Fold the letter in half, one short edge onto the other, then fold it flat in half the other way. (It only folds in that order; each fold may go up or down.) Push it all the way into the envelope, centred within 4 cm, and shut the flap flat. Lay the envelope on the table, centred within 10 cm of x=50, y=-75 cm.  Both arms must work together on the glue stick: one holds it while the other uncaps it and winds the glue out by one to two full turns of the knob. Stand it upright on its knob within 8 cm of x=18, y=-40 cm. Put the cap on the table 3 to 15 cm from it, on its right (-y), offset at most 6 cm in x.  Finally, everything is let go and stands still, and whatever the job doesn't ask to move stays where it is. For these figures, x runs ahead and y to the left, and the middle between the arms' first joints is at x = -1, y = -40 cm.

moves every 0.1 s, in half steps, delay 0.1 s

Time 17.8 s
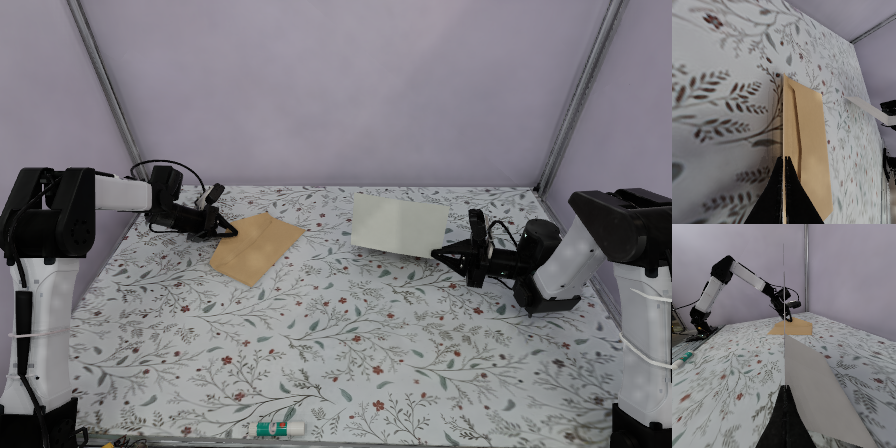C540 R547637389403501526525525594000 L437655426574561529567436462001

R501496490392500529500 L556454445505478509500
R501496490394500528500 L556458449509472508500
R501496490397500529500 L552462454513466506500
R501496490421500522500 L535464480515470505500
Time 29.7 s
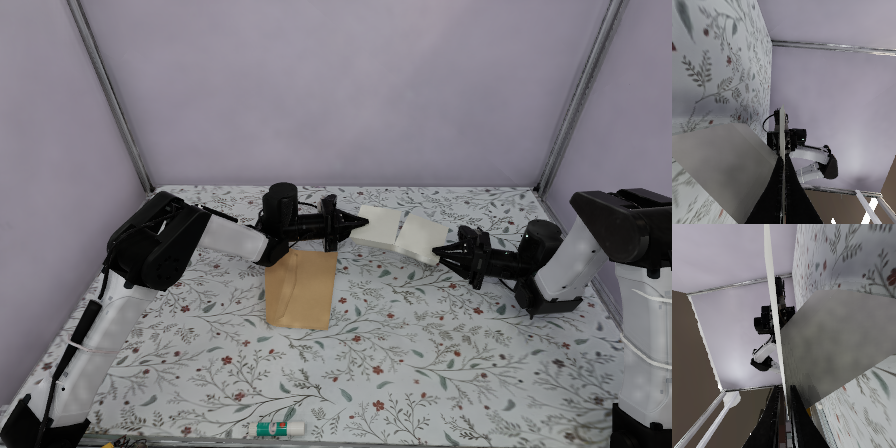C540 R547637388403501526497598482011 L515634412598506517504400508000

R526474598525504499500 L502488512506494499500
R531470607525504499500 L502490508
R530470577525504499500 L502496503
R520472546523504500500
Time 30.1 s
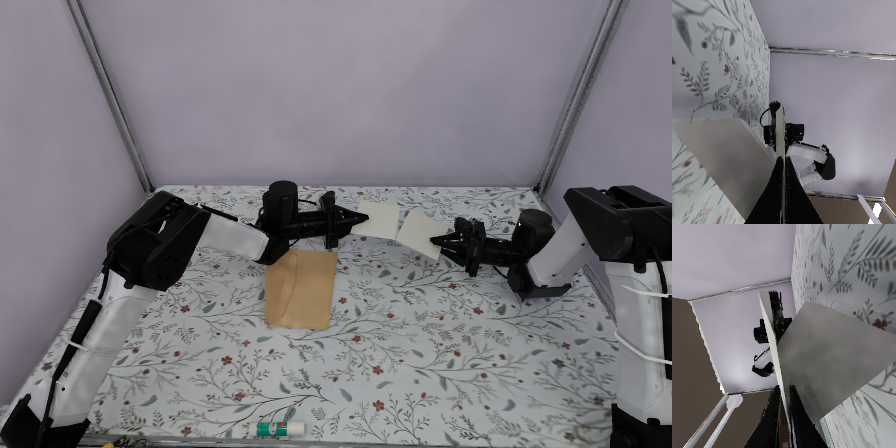C540 R550637401404501526496599484010 L515633413598505520504400507000

R511472519522502499500
R506468515525502499500
R507466517527502498490
R507464517527502498490
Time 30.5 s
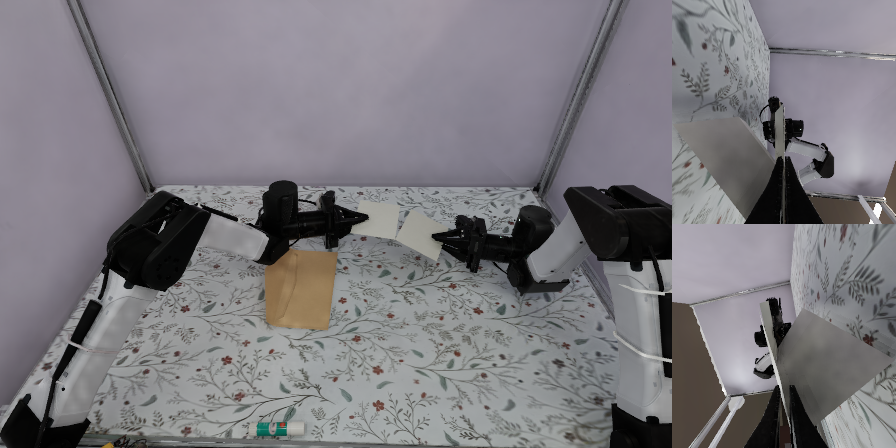C540 R551638402403501526496598482007 L515633413598506520504400508000

R506466515527502498494 L502492499
R507480512513504499500 L497478511510496497500
R507480512513506499500 L495476512511496496500
R508480514513506499500 L495476512511496496500
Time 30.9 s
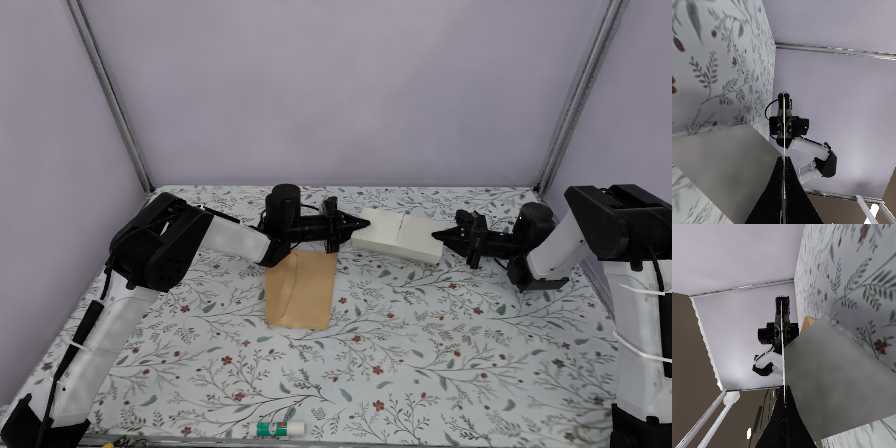C540 R550636402403500524496599488001 L516635412598507517506401510000

R508480514513506499500 L495476512511496496500
R507480512513506499500 L495476512511496496500
R507480512513506499500 L495476512511496496532
R507480512513506499500 L495476512510496497532
R510480513513506499500 L494478510507496496525
R510474513521506500500 L494494501
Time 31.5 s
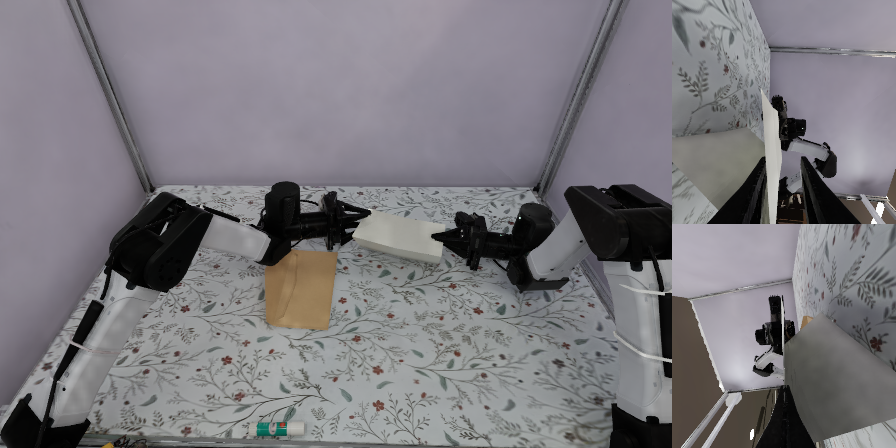C540 R550637402403500524497599484000 L516632414598504520504400504032

R507474512521506500500 L495502496
R507472512521506500500 L497504495493502500500
R507472512521506500500 L496508493491504501500
R507474512521506500500 L467504496489504502500
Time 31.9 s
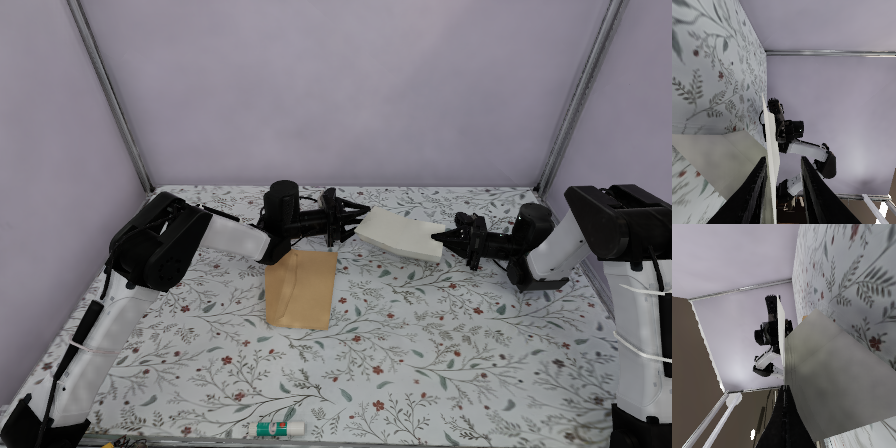C540 R550637402403500524497599484000 L516631414598503521503400502032

R507472512521506500500 L438502501489504502500
R507472512521506500500 L434502501489504502500
R506480506517506502500 L431512473486506503514
R503488501514506501500 L448506445486510503514
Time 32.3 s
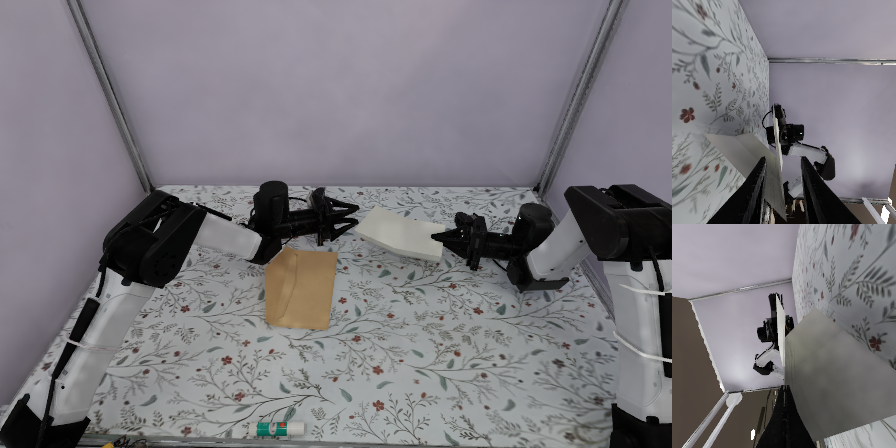C540 R550638402403500524496599484000 L507634419596504526503400503037

R502490496514506501500 L465504423486514503509
R501492497514506501500 L477498423487514501518
R503488501517506502500 L484500431488512500518
R503486505517506502500 L488506435487512501511
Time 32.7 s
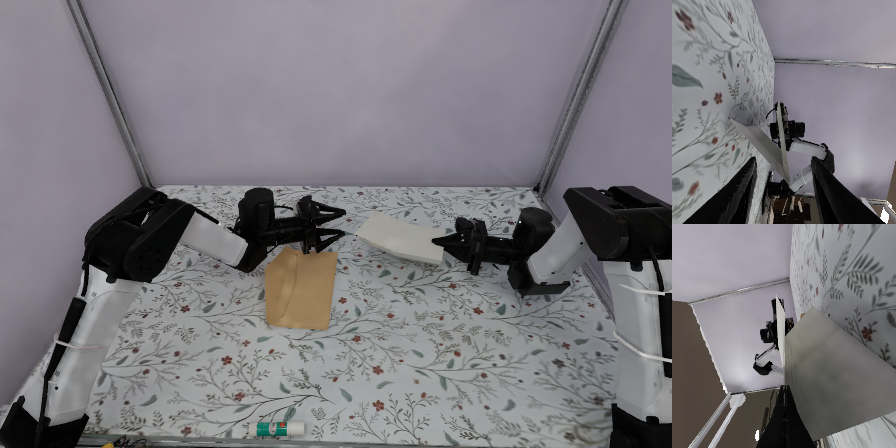C540 R550639400403501524496598480000 L502636412597506525505400506063

R503486505519506501500 L491508440487512501500
R503484505520506502500 L494504446487512501500
R501484506520506502500 L497502446487512501500
R501484506520506502500 L497500446487512501500
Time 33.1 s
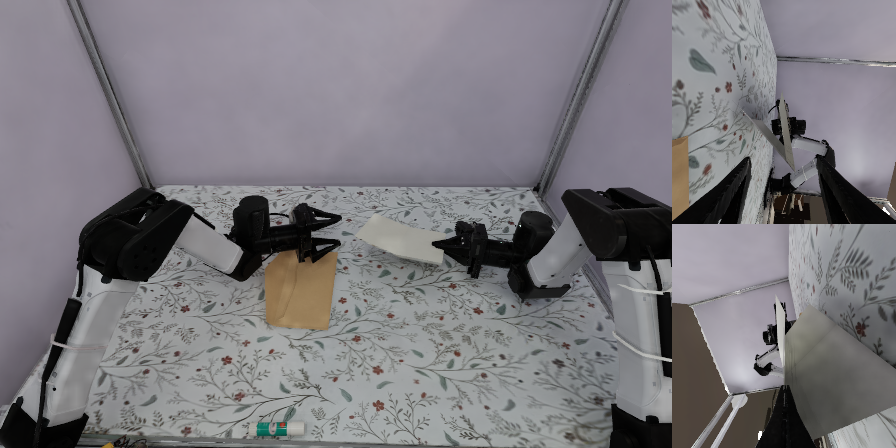C540 R550641399403500524495597478001 L500638409597507525505400507063

R501482506519506501500 L497500446487512501500
R501480506521506500500 L497502446484512500500
R500478507521506500500 L500500452484512500500
R501476509521506500500 L502498455484512500500
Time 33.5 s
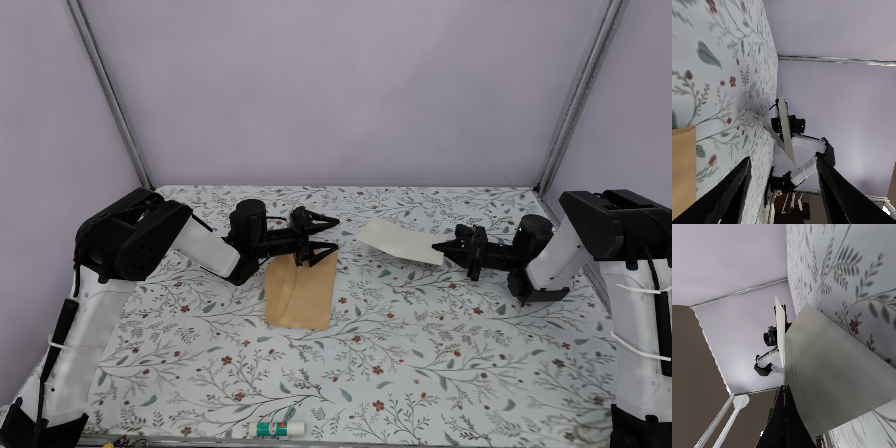C540 R550642398403500525494597476001 L499639407597507525505400507063

R502474511523506500500 L502496460486512499500
R500474512523506500500 L503496461484510500500
R500474512523506500500 L503498461484510500500
R500474512523506500500 L503500461485510502500
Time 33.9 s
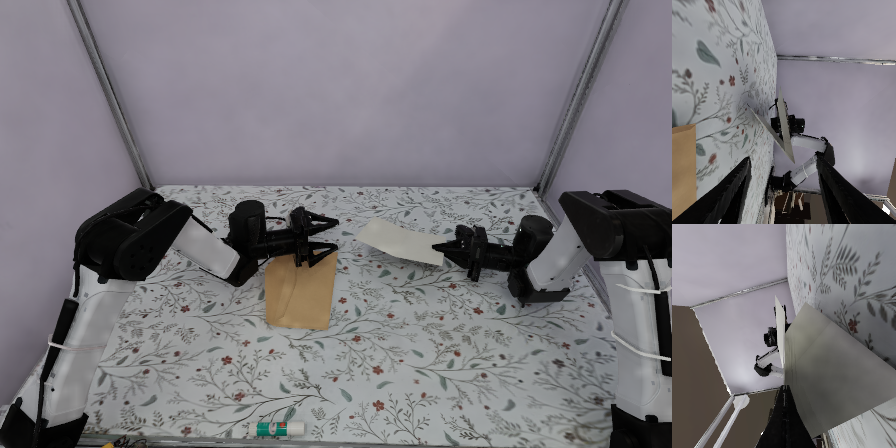C540 R550642398403500525494597477001 L499639407597506525505400506063

R499476510523506500500 L501498462485510502500
R499476510522504499500 L501498462485510502500
R501476509522504499500 L501498462485510502500
R501476509521504500500 L502500464485510502500
